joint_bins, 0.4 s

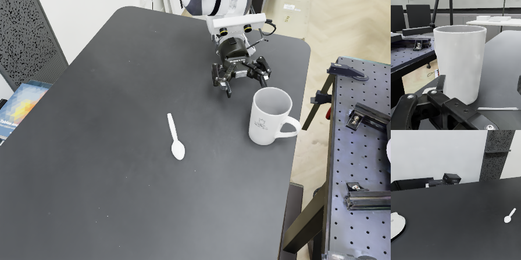R joints -23 67 -14 -82 40 61 9, 386 -89 75, -46 89 -6, 89 46 -1, 88. Camera 370 436 620, 16 -56 -81, -96 -28 0

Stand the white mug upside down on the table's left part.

139 116 128 99 128 143 120 255
